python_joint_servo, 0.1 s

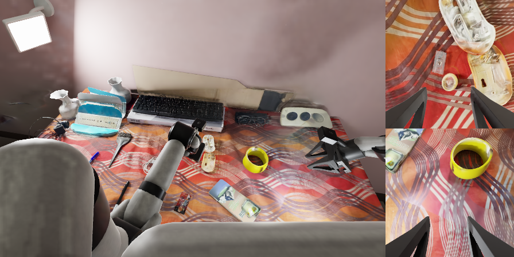R joints -1 90 -21 -104 31 -12 -54, 418 -331 142, 17 63 -76, 96 -26 0, 41. L joints 2 7 -23 -108 -8 74 -13, 518 51 60, 40 -20 -89, -46 -89 -1, 47. Torso joints 686. Base. Camera 66 58 667, 69 0 -72, 0 -100 0
right.servo_j([-0.026, 1.562, -0.364, -1.809, 0.542, -0.205, -0.939])
right.gripper.move(0.041)
left.servo_j([0.041, 0.127, -0.407, -1.889, -0.146, 1.300, -0.229])
left.gripper.move(0.047)
torso.move(0.686)
base.move(0.000, 0.000, 0.000)

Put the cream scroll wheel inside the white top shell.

right.gripper.move(0.040)
left.servo_j([0.040, 0.104, -0.402, -1.803, -0.158, 1.236, -0.229])
left.gripper.move(0.048)
